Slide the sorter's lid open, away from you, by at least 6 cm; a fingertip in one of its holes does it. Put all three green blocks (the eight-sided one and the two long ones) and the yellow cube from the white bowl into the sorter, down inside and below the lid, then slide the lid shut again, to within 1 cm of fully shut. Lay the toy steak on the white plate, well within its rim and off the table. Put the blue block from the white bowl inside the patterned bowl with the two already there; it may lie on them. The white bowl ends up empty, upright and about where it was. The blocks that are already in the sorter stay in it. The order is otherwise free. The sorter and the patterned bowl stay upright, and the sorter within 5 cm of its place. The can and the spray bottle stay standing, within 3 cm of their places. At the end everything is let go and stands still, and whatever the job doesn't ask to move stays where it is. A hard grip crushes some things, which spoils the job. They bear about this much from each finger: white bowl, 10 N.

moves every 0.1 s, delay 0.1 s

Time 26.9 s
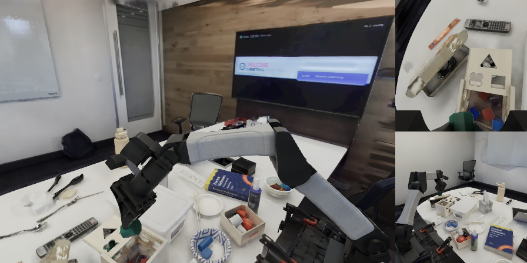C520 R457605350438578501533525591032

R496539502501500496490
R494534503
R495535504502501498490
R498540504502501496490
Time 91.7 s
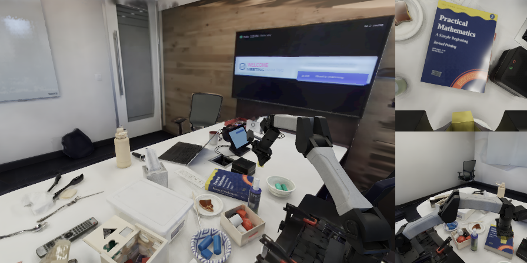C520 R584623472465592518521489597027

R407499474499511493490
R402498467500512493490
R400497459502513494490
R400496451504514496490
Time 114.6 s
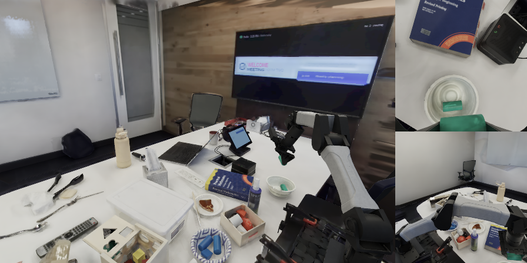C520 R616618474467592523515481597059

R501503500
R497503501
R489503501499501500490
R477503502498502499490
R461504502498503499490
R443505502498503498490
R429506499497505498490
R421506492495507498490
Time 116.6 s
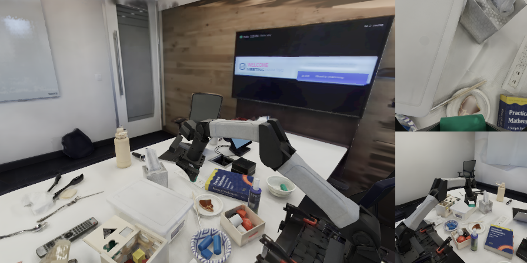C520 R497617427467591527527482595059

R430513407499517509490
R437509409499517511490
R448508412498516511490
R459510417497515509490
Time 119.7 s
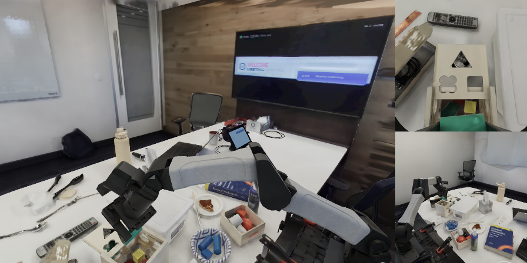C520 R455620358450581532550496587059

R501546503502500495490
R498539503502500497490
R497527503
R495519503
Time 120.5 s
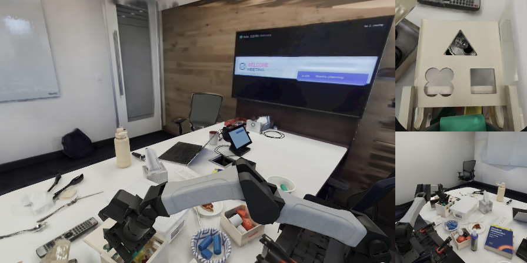C520 R455640359454582534551493586059

R498499501502499501511
R500501501
R501495500
R499487500501499501500
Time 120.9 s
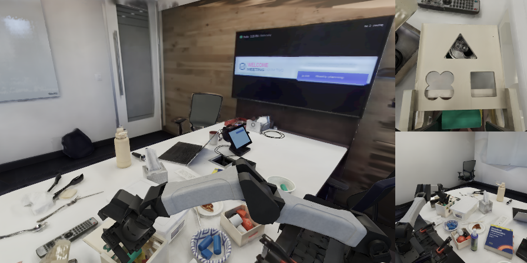C520 R454640359453581535551493586069

R497475500
R496465499500499504500
R499451498500499504500
R500436497499499504500
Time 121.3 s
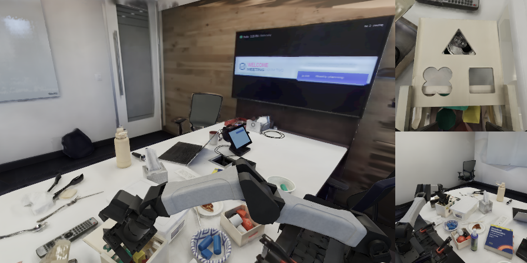C520 R455640359455583534551492586069

R510428496499499502500
R513424495498499501500
R513426496499499502500
R511432496499499503500
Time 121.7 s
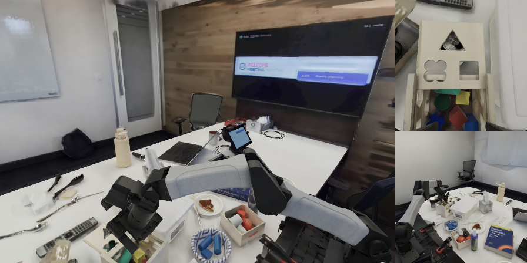C520 R462627359461586534550489586069

R503450497499499504500
R500465497499499504500
R495473498499499505500
R495475498499499505500
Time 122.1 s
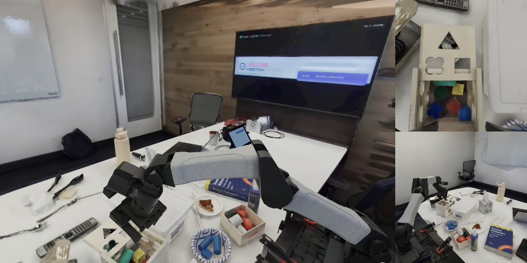C520 R465619359463586534550488586069

R495475497499499505500
R494475498499499505500
R494475498499499505500
R494476498499499506500
R496482498500499504500
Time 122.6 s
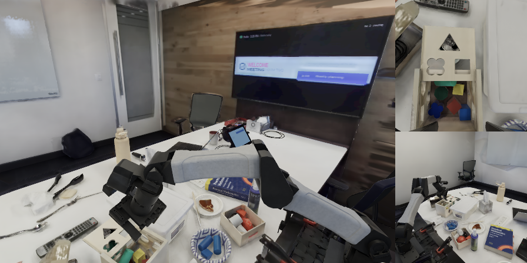C520 R464617358462586534550489586069

R498488498
R500497499
R501504499
R501505499
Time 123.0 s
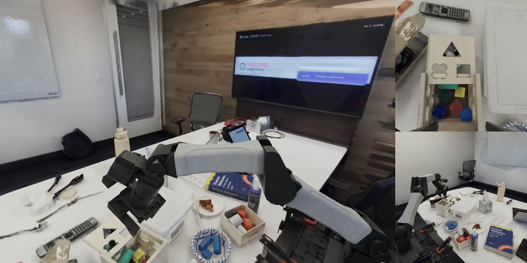C520 R463612358458585533550491586069

R501504499
R501504499
R501504499
R501504499
R501504499
R501504499
R501504499
R502504504
R506505519500503499500
R512505541500507498500
R521501569500512498500
R531498595501516499500
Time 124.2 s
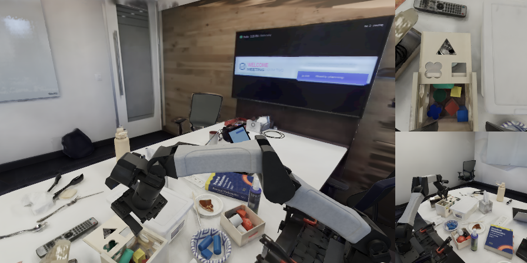C520 R465615364461586534552490585069

R546499612501520498500
R560497620501521497500
R573494622501523498500
R587493620501523498500
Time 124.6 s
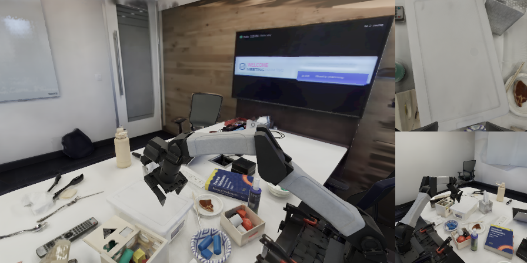C520 R482618401475587542570487570069

R603494614500524498500
R572493572500516499500
R581495565500516499500
R595496563500518499500
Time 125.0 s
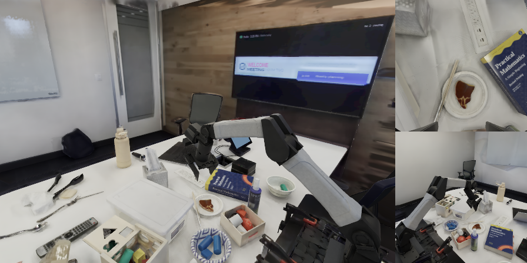C520 R514619437491588546587484547069

R620498564498521498500
R594495549499517498500
R603495543500518498500
R605496532500518498500
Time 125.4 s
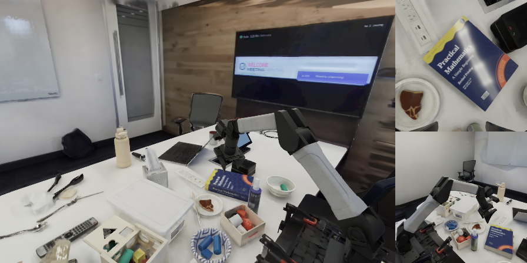C520 R550621456504590544595483526069

R616497523499519498500
R625498518499521498500
R622497509499521498500
R601496499499517499500
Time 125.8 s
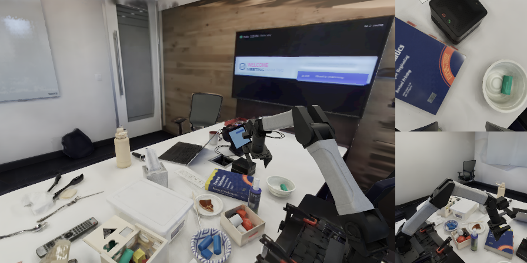C520 R588623463516591539598481504069

R577495494500513499500
R553494494500508500500
R531493496501504500500
R513493499
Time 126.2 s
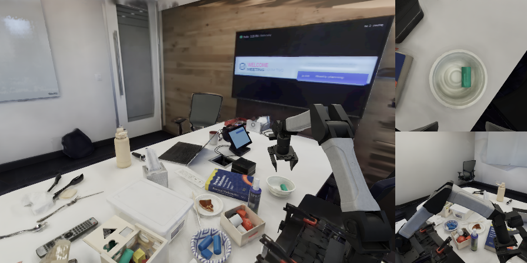C520 R615624461524591534597479488069

R503493500
R501492501
R501492502
R501492502
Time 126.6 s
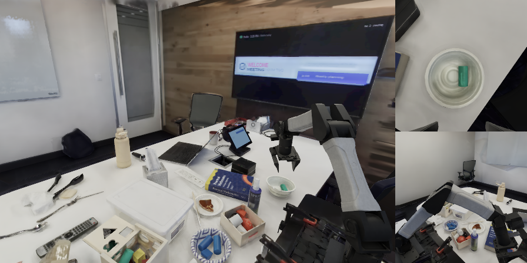C520 R616624461524591534597479488069

R501492502
R501493502
R501495501
hold
R502501499
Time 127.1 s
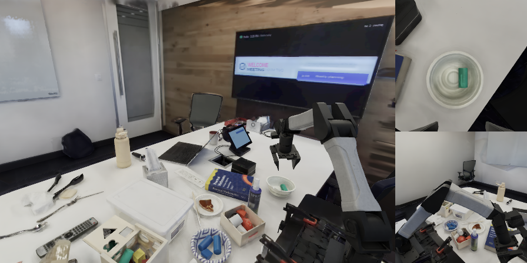C520 R616622461523591535597480488069

R502502499
R501502499
hold
hold
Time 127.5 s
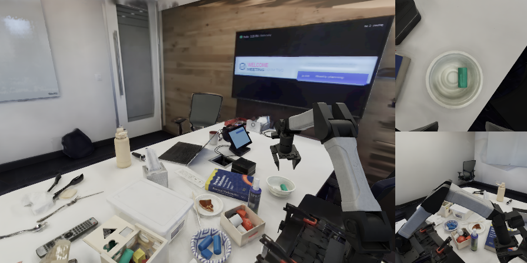C520 R617622461523591535597480488069

hold
R503511503500500500475
R505522505500500501475
R508533508498500501487
R510544508496500501508
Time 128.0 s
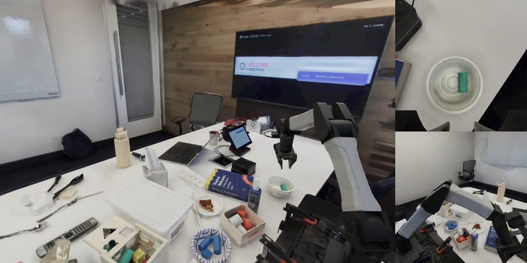C520 R617622464523589539597481487041

R510554512494499502500
R510555517495499502500
R509549522497498502500
R509545524
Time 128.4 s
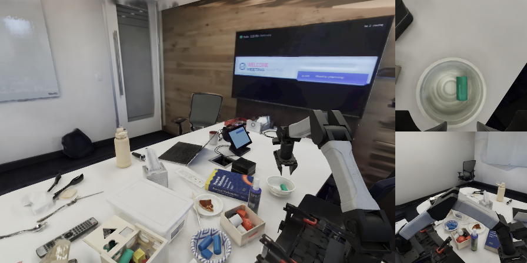C520 R621635467522591536597482487043

R506533517
R505534512498499502500
R505534511
R505535510
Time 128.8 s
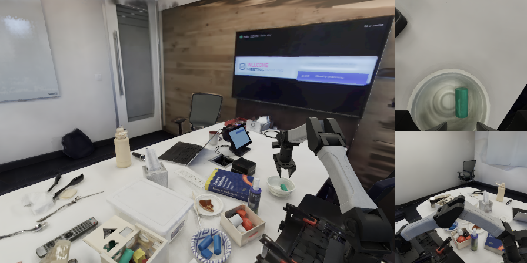C520 R624641473520590537598483488043

R504538503497499501500
R502536499496499501500
R502533499497499501500
R502530500
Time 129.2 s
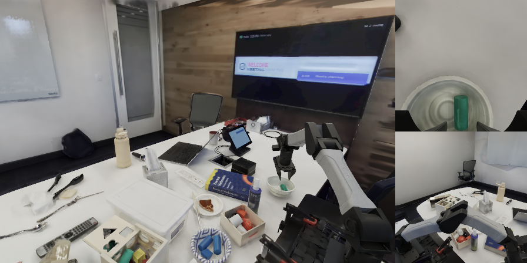C520 R625647475520591537598484488043

R502528500
R502527500
R502528499
R501528499
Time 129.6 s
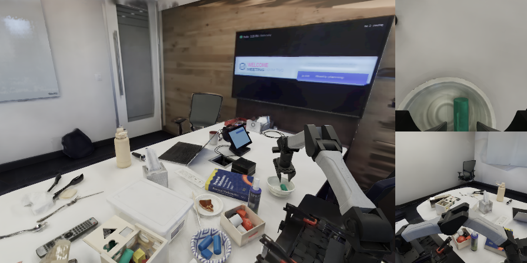C520 R626650476519591537598484488043

R501525498
R500523498
R500521498
R500520498
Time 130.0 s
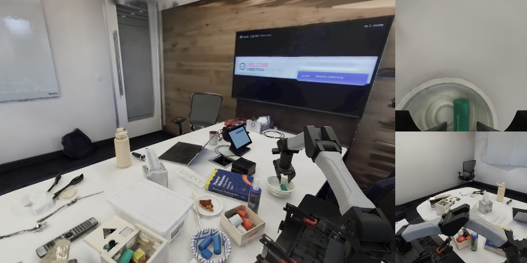C520 R626652476519591537598484488043

R500520498
R500520498
R500518497
R500512496
